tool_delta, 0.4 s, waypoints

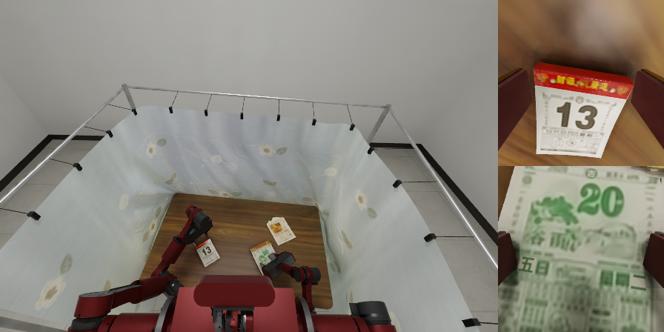R 150 1202 430, -34 80 49, 82 0 57, 87. L -236 1173 532, 3 100 -3, 74 0 67, 68. Camera 1236, 2 72 69, 100 -3 0

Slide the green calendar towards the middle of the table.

R520494515501499498498 L500500500500500500499
